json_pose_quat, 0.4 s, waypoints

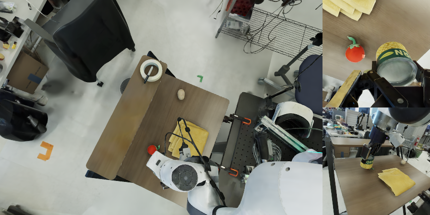R 612 261 117, 17 13 -98, -52 86 2, 64. Camera 643 166 949, 9 -21 -97, -92 -38 0
{"arm": {"position": [0.612, 0.261, 0.117], "rotation": [0.101, -0.265, 0.958, 0.038], "gripper": 0.064}}

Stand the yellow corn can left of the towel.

{"arm": {"position": [0.545, 0.286, 0.084], "rotation": [0.101, -0.255, 0.961, 0.028], "gripper": 0.024}}
